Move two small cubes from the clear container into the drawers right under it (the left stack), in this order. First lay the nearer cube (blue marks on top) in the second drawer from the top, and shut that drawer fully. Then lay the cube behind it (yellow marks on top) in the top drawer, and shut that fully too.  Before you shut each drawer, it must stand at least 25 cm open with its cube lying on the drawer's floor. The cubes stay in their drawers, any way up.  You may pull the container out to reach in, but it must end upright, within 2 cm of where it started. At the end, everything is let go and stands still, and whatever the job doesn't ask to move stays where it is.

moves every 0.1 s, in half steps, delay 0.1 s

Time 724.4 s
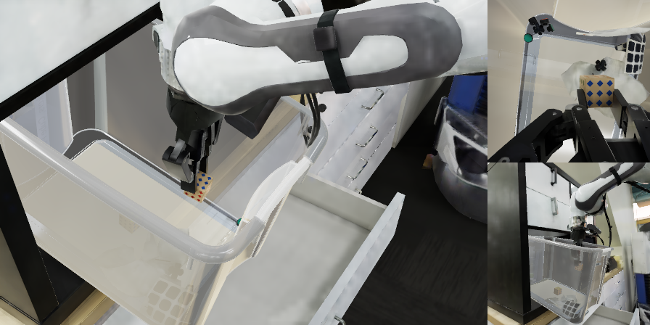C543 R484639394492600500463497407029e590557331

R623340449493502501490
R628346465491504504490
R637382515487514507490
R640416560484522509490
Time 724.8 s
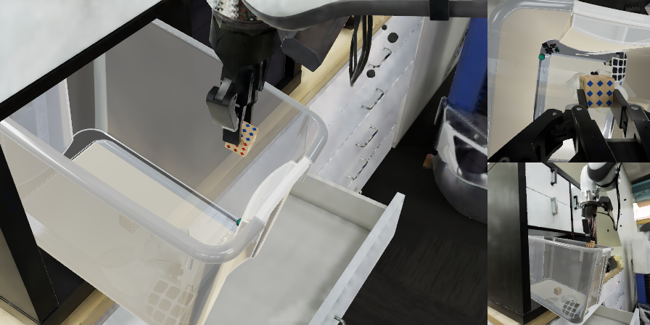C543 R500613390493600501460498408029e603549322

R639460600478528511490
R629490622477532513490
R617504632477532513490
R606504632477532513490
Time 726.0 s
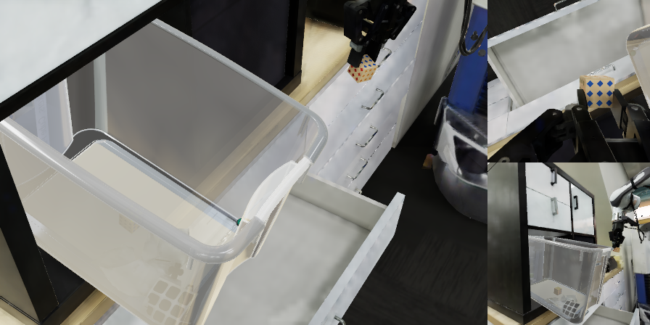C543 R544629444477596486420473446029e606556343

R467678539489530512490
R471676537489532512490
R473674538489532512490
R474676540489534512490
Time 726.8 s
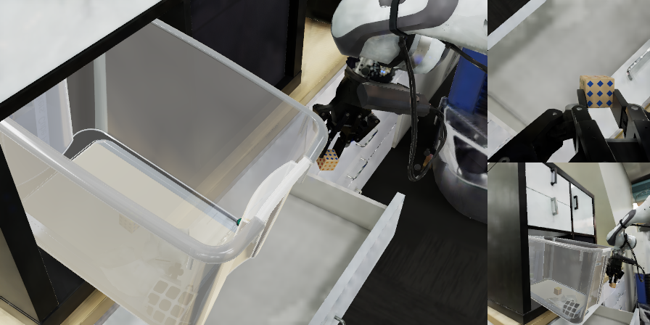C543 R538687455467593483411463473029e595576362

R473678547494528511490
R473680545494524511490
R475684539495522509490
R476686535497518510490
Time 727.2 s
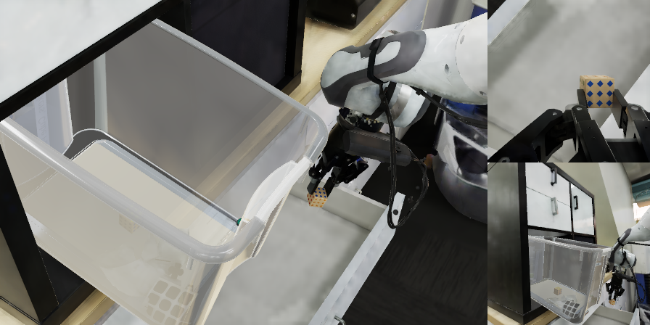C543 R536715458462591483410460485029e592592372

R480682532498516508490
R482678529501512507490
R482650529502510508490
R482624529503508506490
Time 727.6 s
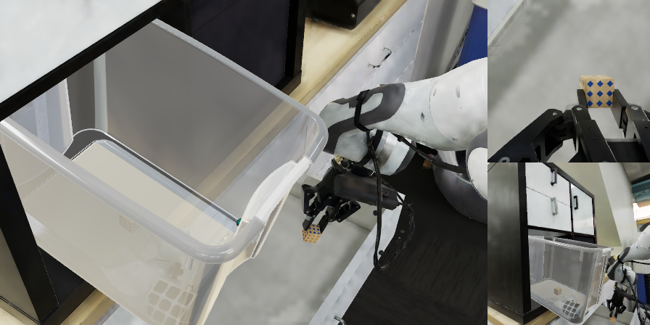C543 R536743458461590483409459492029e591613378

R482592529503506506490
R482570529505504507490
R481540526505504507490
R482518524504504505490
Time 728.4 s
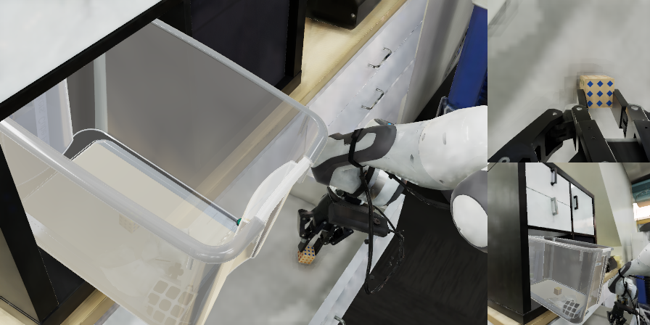C543 R535761461459590484410457493029e591632380

R492498507
R496500503
hold
hold
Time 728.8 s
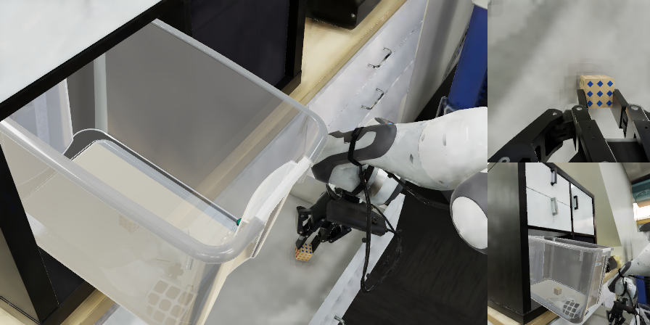C543 R533760462457589485410456495029e591633380

hold
hold
hold
hold
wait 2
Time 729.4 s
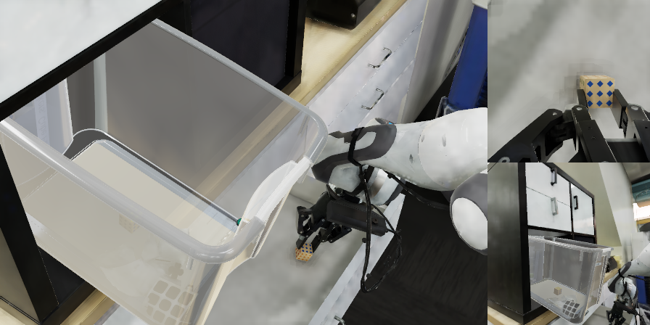C543 R534761462457589486410456495029e591633380

hold
hold
hold
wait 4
R500498500500500500517
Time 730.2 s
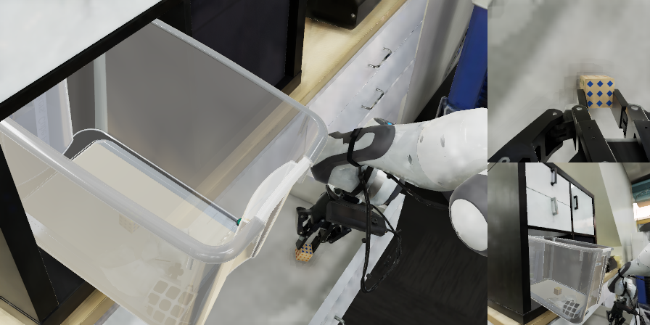C543 R533761462458589485410456494029e591633380

R500498500500500500517
R500462500500500500517
R500426500500500500510
R506374494500500500460
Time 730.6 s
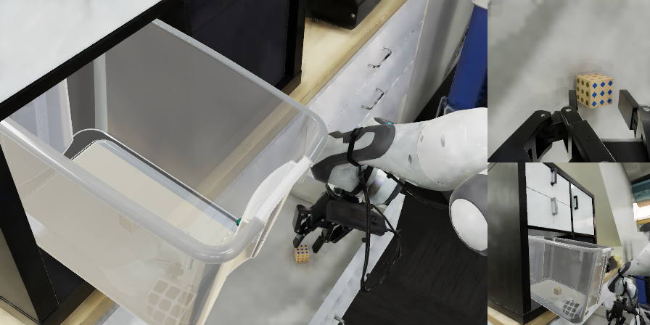C543 R533760462457589486410456494046e591631380

R515334481498500499460
R544334435497500501460
R572350393497500501467
R600400345499498502477
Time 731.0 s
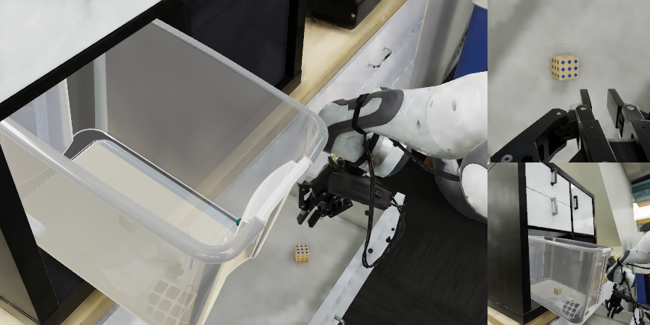C543 R533740464456589487411455495018e592615379

R619444314502496501487
R628478289502496501500
R629494279502496501500
R614514298504496502500
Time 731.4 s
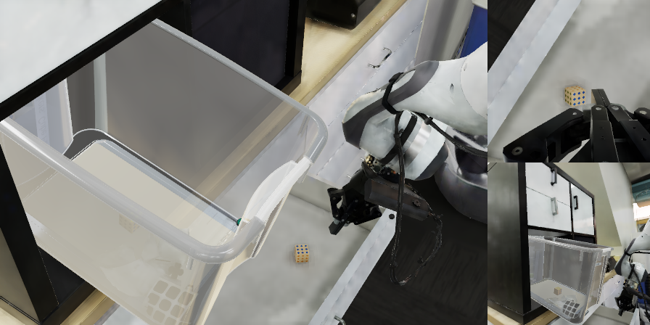C543 R547732446453588488412452496000e596592374

R598528323505494503500
R556562385506494501500
R519592440507494499500
R482576488507494499500
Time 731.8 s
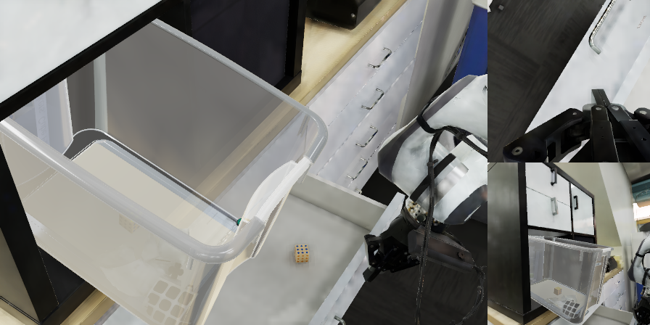C543 R560739424451587488413451496000e602585372

R458558514505494498500
R449534531507496499500
R449518539508498498500
R450510537506498497500
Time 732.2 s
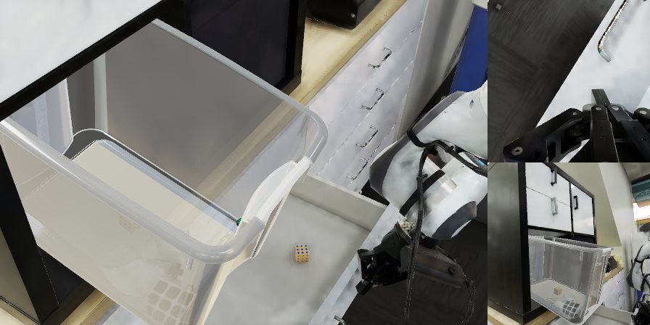C543 R556747424451586488414450494000e601591375

R451510532505498498500
R425512550509500505500
R400514566512502511500
R371518587516504520500
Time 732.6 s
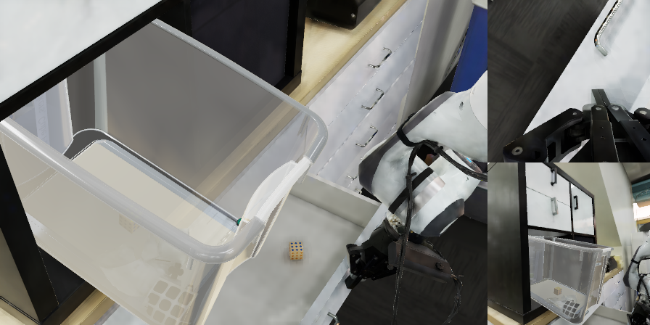C543 R551747428450586489414449493000e599594376

R347520601520508527500
R332520613521508532500
R327522618522508535500
R330522621524508536500
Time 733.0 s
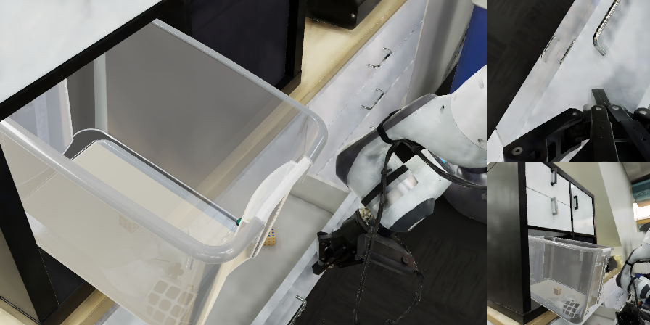C543 R533748438441580495420440492000e596603379

R334522622524510536500
R350522612523510533500
R367524603522510530500
R395522584519508524500
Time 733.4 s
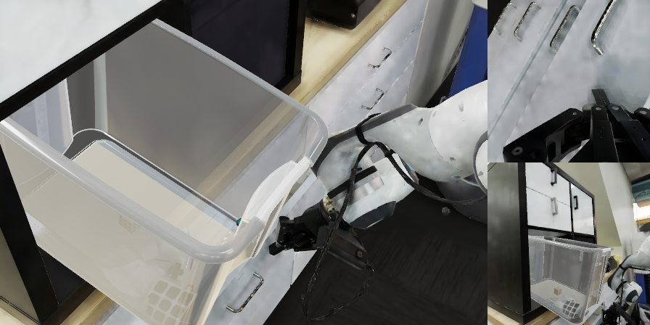C543 R512749452429570503430429489000e594619381

R417518569516508520500
R439512553511506513500
R454508543509504509500
R462504536506504506500
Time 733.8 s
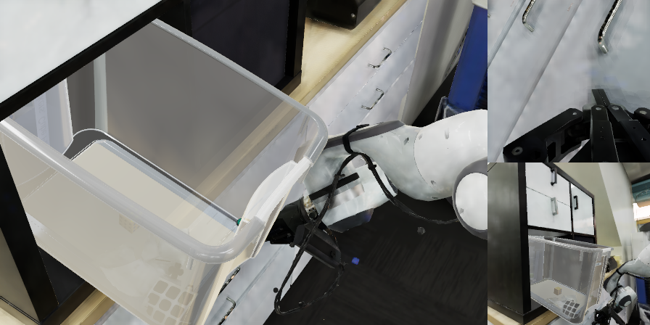C543 R501751460423563509436424487000e591633379

R468502530505502503500
R475502525
R480502521
R525494484493502501500
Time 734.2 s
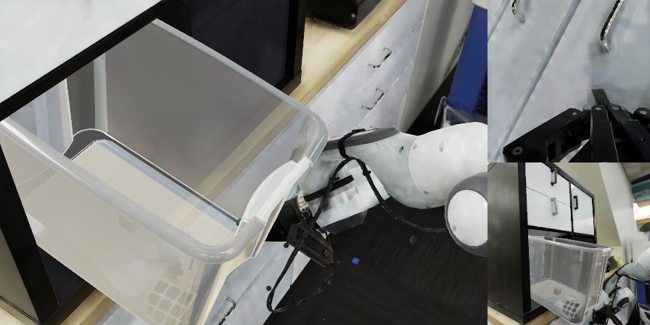C543 R498752463422562510437423486000e590637378

R567484448486504501500
R576434418463506505500
R575382395446506507500
R543324391433504509525
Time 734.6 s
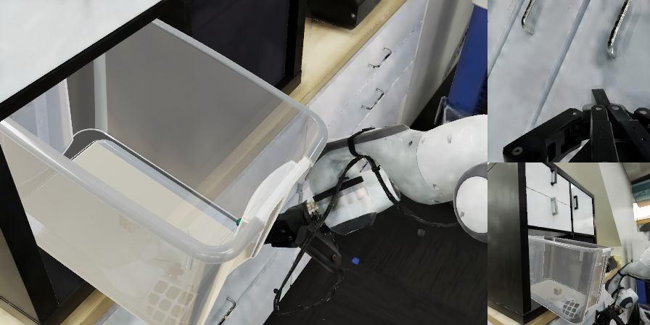C543 R503752459421561507439421496000e593631380

R516292390425504507525
R499298393428502502522
R496320398433500498512
R509386416454498493500
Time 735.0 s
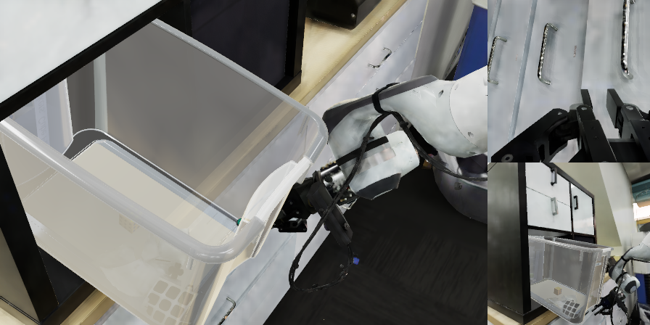C543 R502724450415552491448419526024e599610381

R518444437473498492500
R526486453487496491500
R523504462491496491500
R521506470495496493500
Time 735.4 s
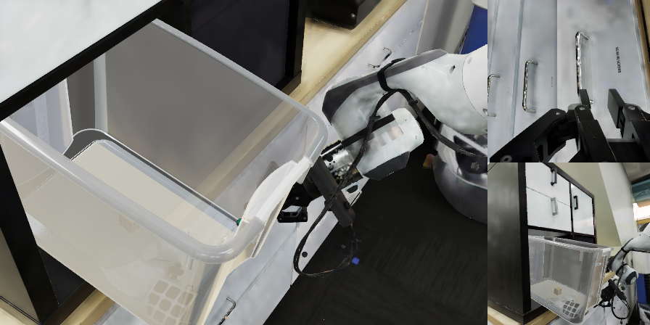C543 R502713444415551484447423537025e600599379

R515500476497496494500
R512494482497496496500
R508490489
R503490495
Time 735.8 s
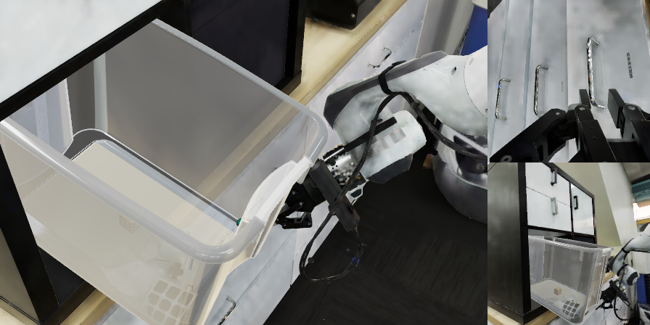C543 R504714441417552482445426538025e600598379

R499494497
hold
R496502500
R497502501
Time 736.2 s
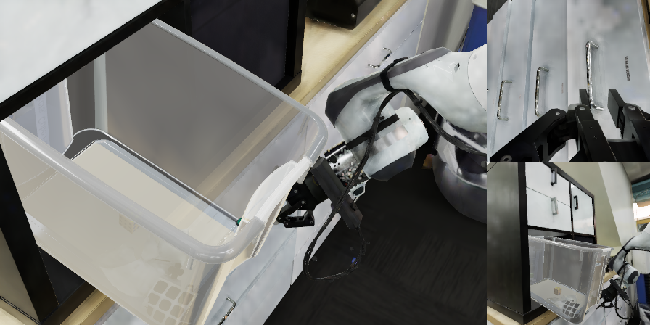C543 R505713441417553481444426538025e601597378

R498502504
R498504504
R498504504
R498504504
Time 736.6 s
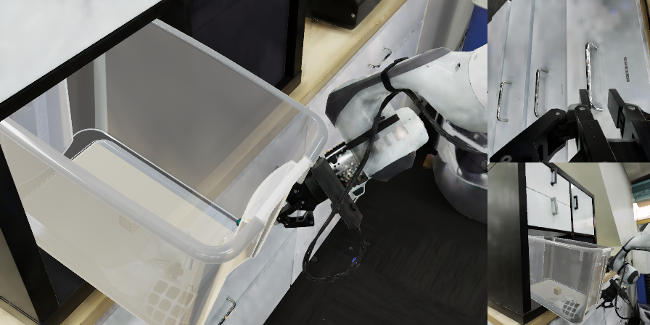C543 R504713441417553481445426538025e601597378

R498504504
R498504504
R474520497
R456532492
R451538494
R448542499
R449542506
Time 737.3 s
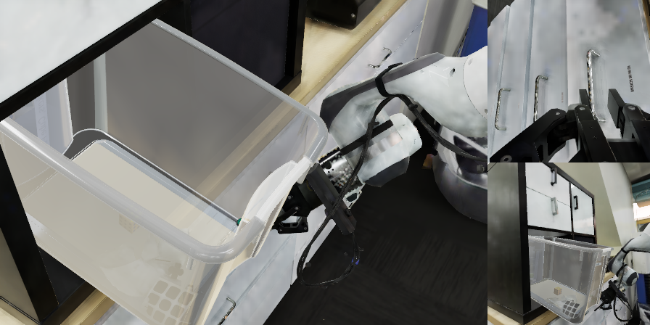C543 R501715438417551480445426538025e600599379

R451536510505502498500
R457532513505504498500
R461528513504504497500
R467524514504504497500
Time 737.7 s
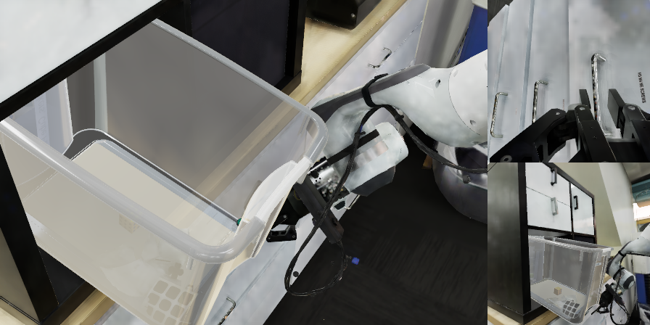C543 R496719436417552479445426538025e597603379

R470522513504504497500
R470522513504506497500
R470522513502506496500
R473520513
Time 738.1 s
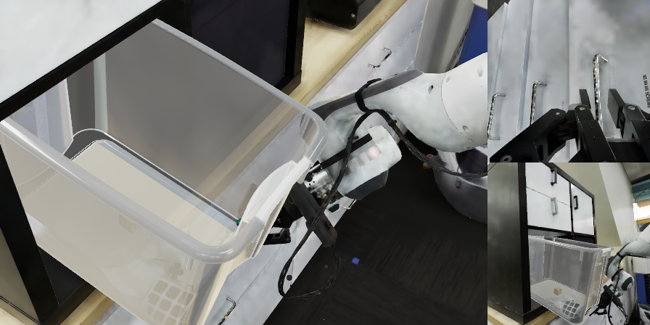C543 R493720436417552479444425537025e595605379

R477516513
R482514513
R485512515
R485512515
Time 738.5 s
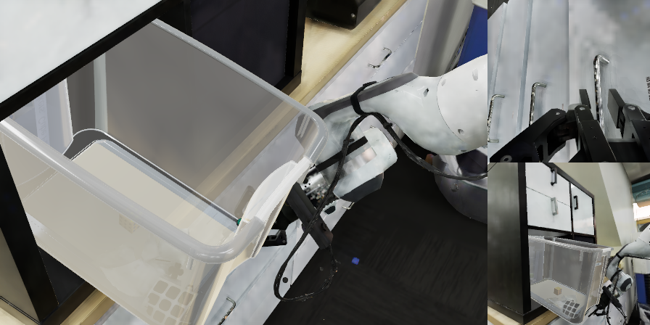C543 R491721436417552480444426537025e594606379

R486512513
R487510511
R492508507
R497504505
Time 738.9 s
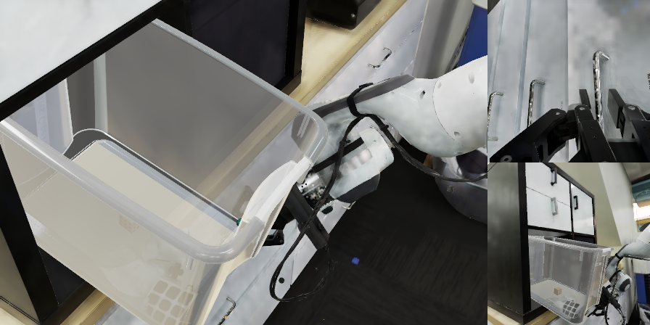C543 R490722437417553481444426538025e594607379

R502502505
R504500505
R504498502
hold
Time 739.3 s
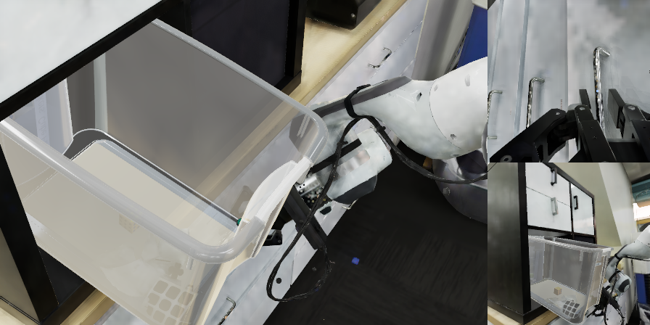C543 R490723438417553482444426538025e593608379

R500498496
R500498496
R500498496
R500498496
R502498496
R502498496
R502498496500498500476
R504498497502498501476
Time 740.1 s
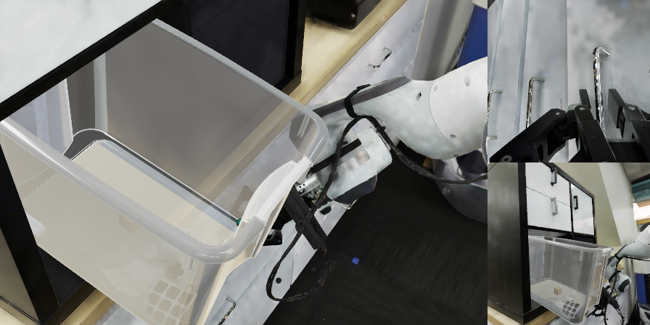C543 R490723438417553482444426538023e593608379

R519498485500498500479
R537498474499500497489
R577500446498500492493
R614500421496500486493
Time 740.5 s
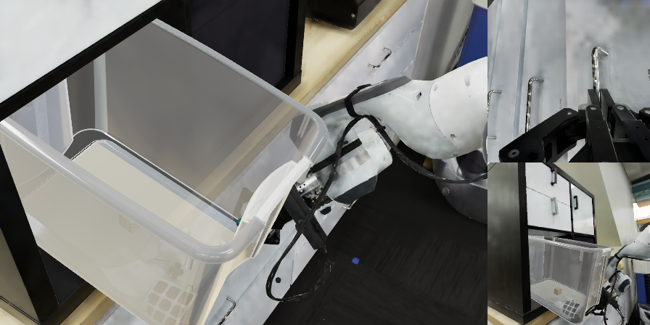C543 R490723438417553483445426538008e593607378

R656500393493500480493
R685500373490500476493
R706500359490502472493
R714500352490502472493
